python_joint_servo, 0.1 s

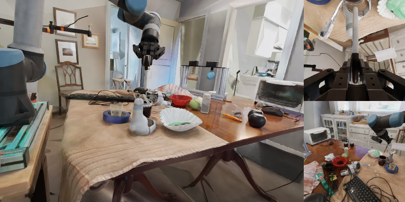R joints -194 -81 105 -97 -136 -68, 448 -156 249, -37 -65 -67, 87 -49 0, 12. Camera 200 -677 237, 46 86 -23, 89 -46 8
arm.servo_j([-3.389, -1.410, 1.830, -1.702, -2.368, -1.178])
arm.gripper.move(0.012)

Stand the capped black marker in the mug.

arm.servo_j([-3.388, -1.399, 1.851, -1.732, -2.367, -1.177])
arm.gripper.move(0.000)
